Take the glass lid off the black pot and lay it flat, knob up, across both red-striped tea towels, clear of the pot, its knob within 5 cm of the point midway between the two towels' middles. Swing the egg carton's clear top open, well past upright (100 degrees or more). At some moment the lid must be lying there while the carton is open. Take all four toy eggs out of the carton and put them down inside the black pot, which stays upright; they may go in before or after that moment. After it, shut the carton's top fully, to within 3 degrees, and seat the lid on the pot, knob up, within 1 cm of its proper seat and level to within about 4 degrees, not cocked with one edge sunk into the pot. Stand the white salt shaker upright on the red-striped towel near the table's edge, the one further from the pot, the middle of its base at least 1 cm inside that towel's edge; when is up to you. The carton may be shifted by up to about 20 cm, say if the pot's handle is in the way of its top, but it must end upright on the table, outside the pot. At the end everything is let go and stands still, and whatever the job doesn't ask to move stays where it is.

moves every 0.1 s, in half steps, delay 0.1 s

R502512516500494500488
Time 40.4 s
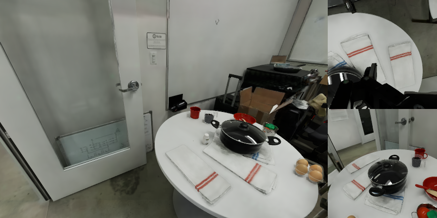C527 R615528326481598493409480464084e716434254

R502522530502490498488
R506540554504482497491
R509552573503478495500
R510556581503476495500
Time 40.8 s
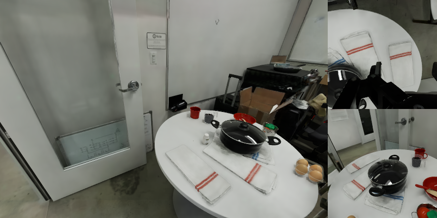C527 R615532330482598494412481458072e713432258

R511560585503474495500
R507558590503472495500
R506558592503472493500
R502542570501480494500
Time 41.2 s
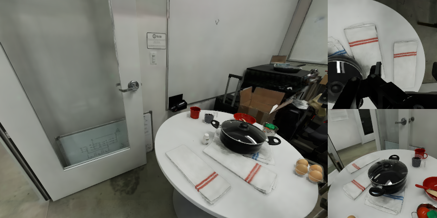C527 R617539340483598493417482448072e706428266

R502542570501478496500
R503544574503476495500
R507550586505474495500
R506540568503480495500
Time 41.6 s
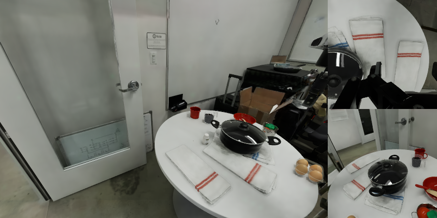C527 R618546349486599493422485439072e698426276

R507544572503478495500
R505548576503476495500
R509554586505474495500
R508542570503480495500
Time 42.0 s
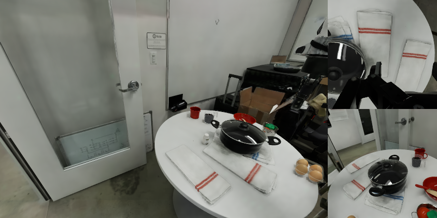C527 R618553358488599493429487431072e691425285

R507546572503478495500
R505548576503476495500
R507554586505472495500
R508542570503480495500
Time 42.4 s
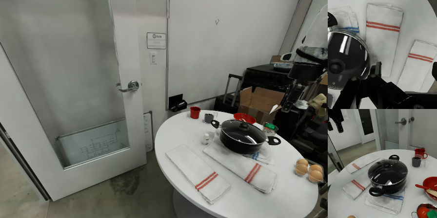C527 R619559367491599493437489423072e684426295

R509546573503478495500
R508548578505476495500
R509554586505472495500
R508544568504480497500
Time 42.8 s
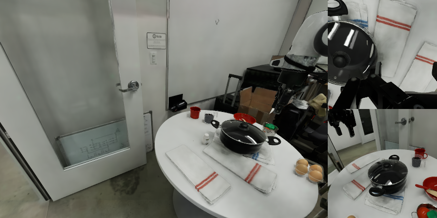C527 R620566377493600494445491417072e678429304

R509548572503478495500
R507550576505476495500
R509554586505474495500
R506542570504480497500
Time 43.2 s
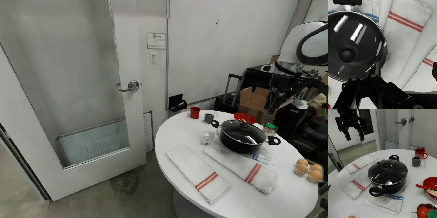C527 R621573386495600495454494411072e673433312

R509546572504478497500
R509550577506476497500
R509556586505472495500
R508544568503478495500
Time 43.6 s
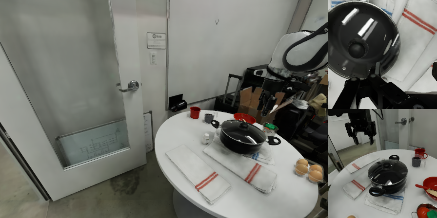C527 R622579395496600497464496407072e669438320

R507548572503478495500
R507550574506476497500
R507550576506476497500
R506546568504480497500
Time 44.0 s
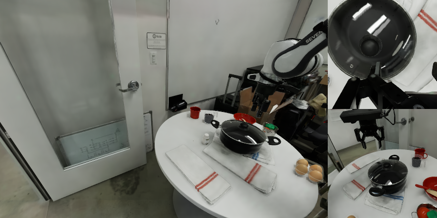C527 R623587405499600498475498403072e665444329

R505544558504484497500
R503540548502488498500
R502536538502492500500
R501530532502494500500
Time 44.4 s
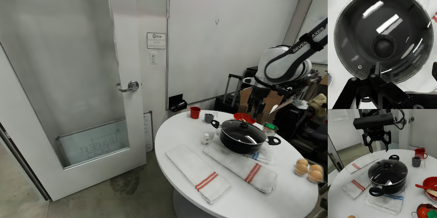C527 R624592411500600499480499402072e663449334

R502524528502494500500
R502520524
R502518524
R503518522
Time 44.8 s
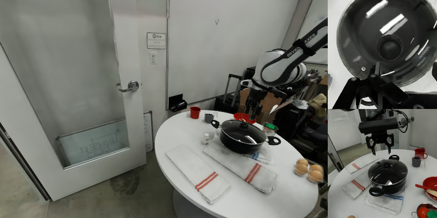C527 R624596414500600499482499402072e662453337

R503518522
R503514518
R502510514
R502506512
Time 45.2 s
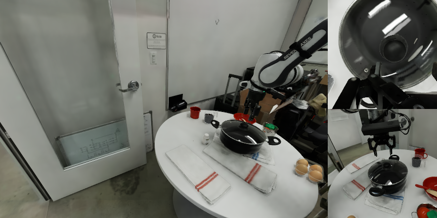C527 R624598416500600499482499402072e662455339

R501502510
R501500508
R501500506
hold
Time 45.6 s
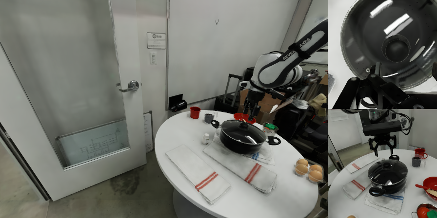C527 R624598417500600500483500402072e662455339

hold
hold
hold
hold
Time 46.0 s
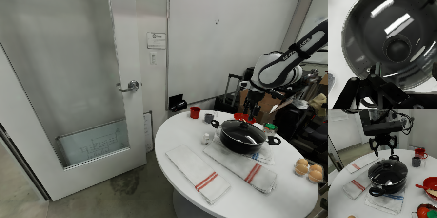C527 R624599417500600500483500401072e662456340

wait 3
R506518501
R509536505
R511552506
R509556507
R507552507
R503542506
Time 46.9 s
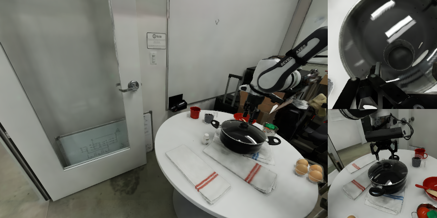C527 R626605418500600500483500401072e662459342

R501528506
R499520504
R496516503
R498516502
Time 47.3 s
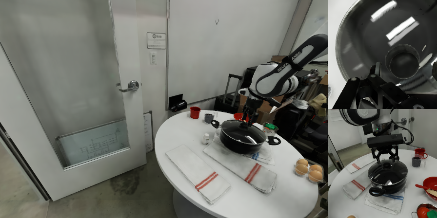C527 R626610418500600500483500401072e661463345

R498518502
R498520502
R498518502
R500512500
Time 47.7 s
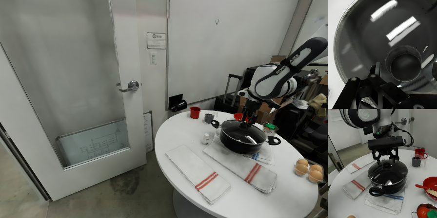C527 R626612418500600500483500401072e660464346

R500508500
hold
hold
hold
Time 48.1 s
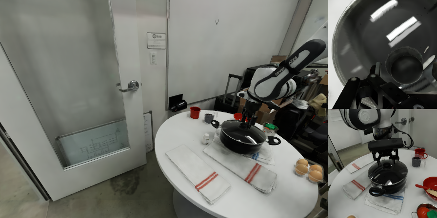C527 R626614418500600500483500401072e660465346

hold
R500500500500498500460
R500500500500498500460
R500500500500500500460
R500500500500500500460
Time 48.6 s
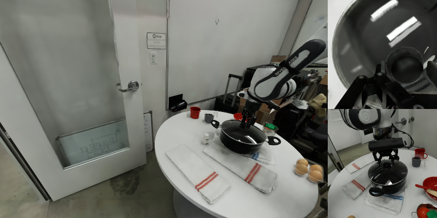C527 R626614418500600500484500401054e660465346

R500500500500500500460
R500500500500500500460
R500500500500500500460
R500500500500500500460
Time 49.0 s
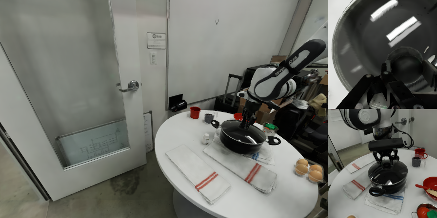C527 R626614418500600500484500401045e660465346

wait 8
R500488500
R500476500
R500456500
R500434500
R486408488
R474384474
R454396452
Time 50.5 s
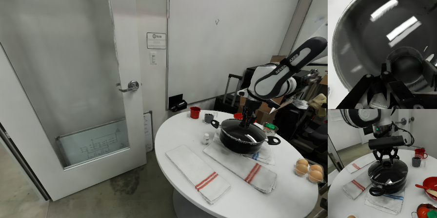C527 R625610419500600500484500401045e660463345

R443418428
R436446410
R454464420
R454470424
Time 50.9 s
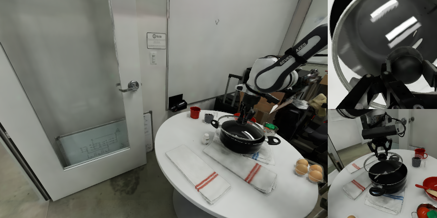C527 R615602412498600500486500401045e659458340

R455470430
R449466431
R459464443
R455464440
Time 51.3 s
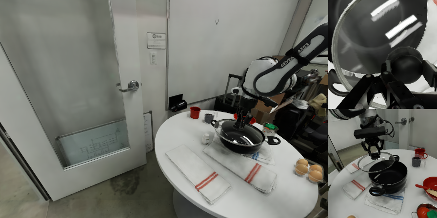C527 R607603403500600498486498401045e655457336

R450464439504504499490
R443466432504504499490
R455466444504504499490
R453466440504506497490
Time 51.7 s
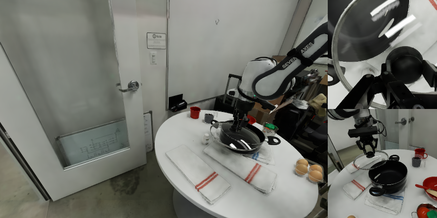C527 R598603395499600498486498401045e651456333

R451466441504506497490
R446466435504506497490
R462466449
R460466447
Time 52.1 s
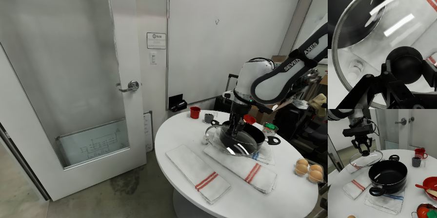C527 R589603386500600498486498401045e648456329

R456466448
R449466443
R442468438
R445488443
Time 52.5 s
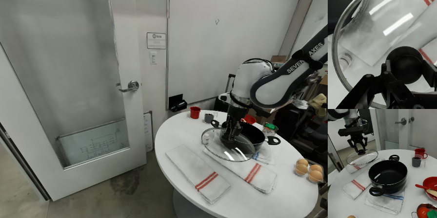C527 R582603378500600499485499401045e644456326

R451506453
R470534474
R483558492
R493578507
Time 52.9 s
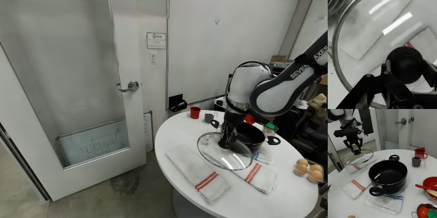C527 R575606370500600498486498401045e641458323

R496586513
R494564515
R492562517
R490556518
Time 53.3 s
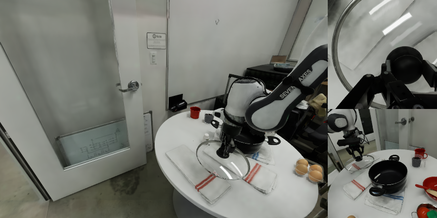C527 R576620369501600498485498401045e636467327

R490554518
R492548515
R492540515
R492530515
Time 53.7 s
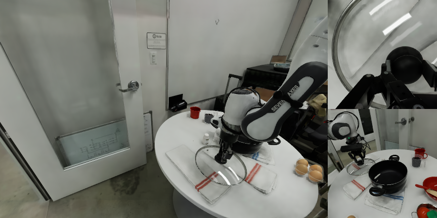C527 R576630370501600498485498401045e633475329

R492520515
R492512513
R494504513
R494502511
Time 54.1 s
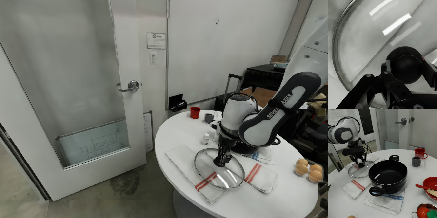C527 R576635370501600498485499401045e631480330

R496502511
R496504511
R496504511
R497502509
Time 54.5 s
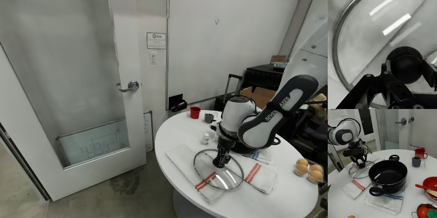C527 R576637371500600499485499401045e631481331

R499502506
R499502506
R499502506
R499502506502502500531
R501502506502502500531
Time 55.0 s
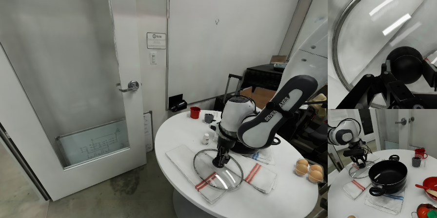C527 R575637371500600499485499401045e631482331

R501502506502502500531
R503502504502502500523
R504500501502502500513
hold
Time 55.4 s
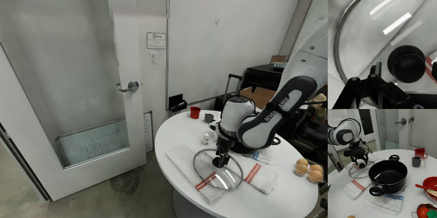C527 R575637372500600500484500401074e631482331

R504498499
R504498499
R504498497
R504498497
R504498497
R504498497
R501498496
R501498496
R502498498
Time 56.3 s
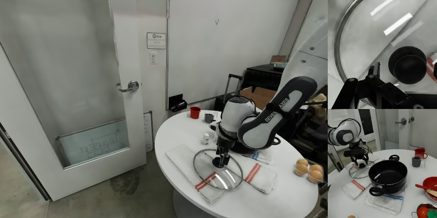C527 R575638372500600500484500401076e631482331

hold
hold
hold
hold
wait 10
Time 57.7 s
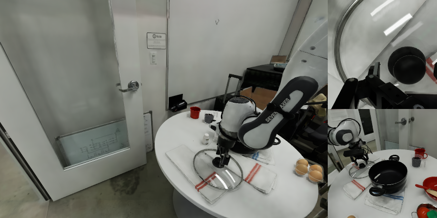C527 R575637372500600501484501401076e631481330

R500480498496496499500
R500460498493492497500
R500426498489486496500
R503398495485480494500
R529380492479472493460
R559370489474466492460
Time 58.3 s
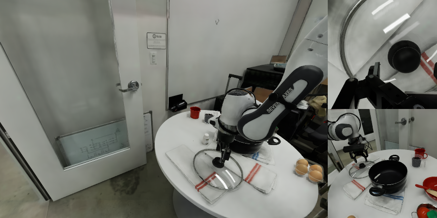C527 R575628372502600498489498401074e634475330

R587404487475468494460
R603440487477470495460
R609472482479472495460
R580492480485478496460
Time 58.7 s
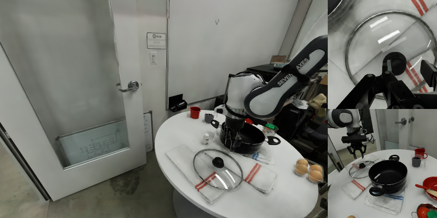C527 R586614372507599488501488401038e643464332

R574498481486480498467
R572496481486480498477
R581494486484478498487
R565490490488482500500
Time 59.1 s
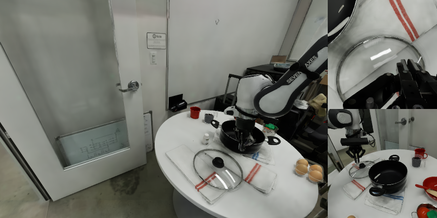C527 R599615370511598483509482402002e649460334

R568488494488482500500
R573488491486480500500
R581488490486478498500
R564488493488482500500
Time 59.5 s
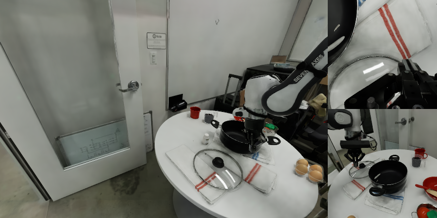C527 R611615369514597479516477404000e653458336

R566490494488482500500
R572490493486480500500
R582490494486478498500
R564490497488482500500
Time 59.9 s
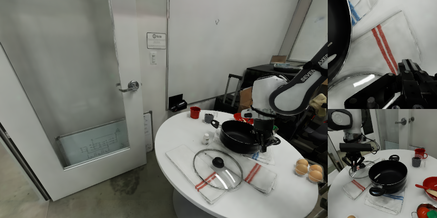C527 R623615368518595475523471407000e658456337

R567490500488482500500
R573490499488482500500
R585490500486480498500
R569490502488482500500
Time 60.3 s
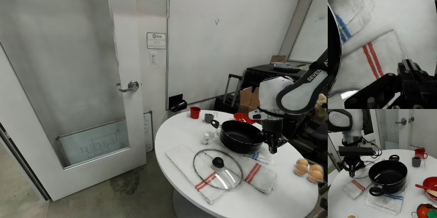C527 R635615366521593471529466411000e662455339

R571490504488482500500
R575490503488480500500
R585490503488478498500
R567490504490482499500
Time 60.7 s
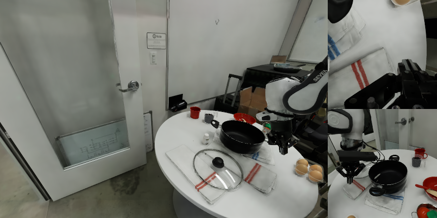C527 R647615365525591467534460415000e666454340

R570492506490482499500
R576492505488482500500
R585492503486480500500
R570492506488482500500
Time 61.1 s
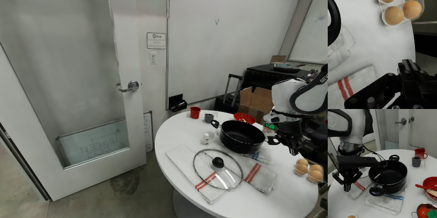C527 R660615364530589464540455421000e669453341

R572492506488482500500
R576494505488480500500
R585494503488478500500
R568494506490482499500
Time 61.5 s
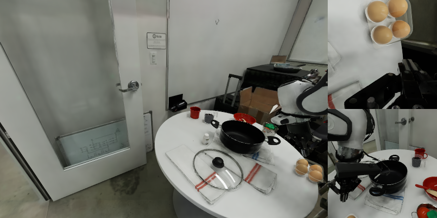C527 R671616363533586462545450426000e672453342

R569504500490486501500
R568510494492488501500
R568518492492488501500
R562522493494490503500
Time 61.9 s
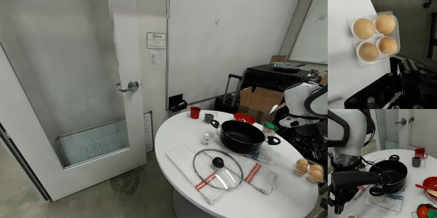C527 R682616361537584461548446430000e674453343

R546528497497492505500
R534532499499494506500
R526532500499494506500
R521532503499494506500
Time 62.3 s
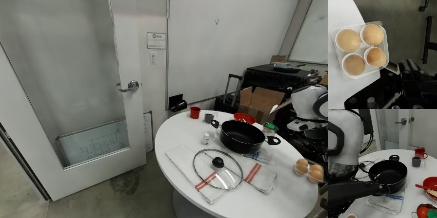C527 R690618358539583460548445432000e676454344

R517528506501494506500
R516526510501494506500
R514524510501496506500
R514524510501496504500
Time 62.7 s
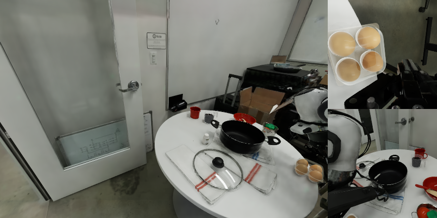C527 R693620356539583460549445433000e676455345

R514524510501496504500
R510522513501496504500
R506518515501496504500
R503516518501496504500
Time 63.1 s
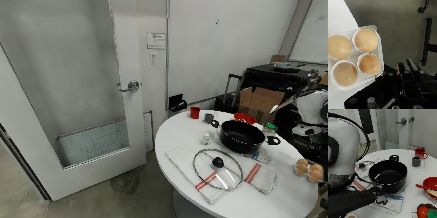C527 R694621354539583460549444433000e677456346

R501514518501496506500
R501514520501496506500
R501514518501496504500
R500512516
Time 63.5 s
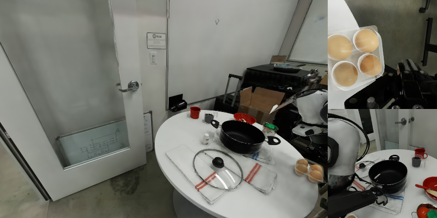C527 R694622355538583460550445433000e677457346

R500512514
R498508510
R497506507
R496502503
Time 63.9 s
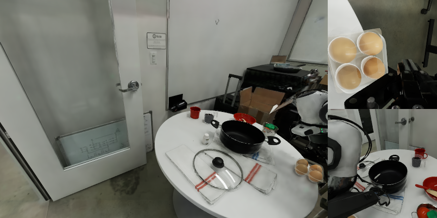C527 R695623357538584461551446433000e677458347

hold
R496498499
R497498496
R498498498
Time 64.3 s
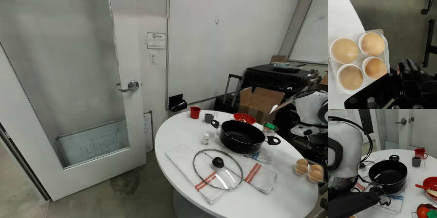C527 R695624357538584461551446434000e677458348

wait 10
R506508489497494505500
R513518480493486507500
R520530469490476512500
R523542462488470514500
R517548467492476511500
